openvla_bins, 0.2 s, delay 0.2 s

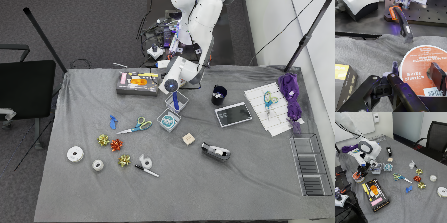R 36 -234 1594, 5 -32 95, 100 -5 -7, 51. Camera 1392, 0 -45 -89

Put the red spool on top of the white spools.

128 116 94 129 128 129 255
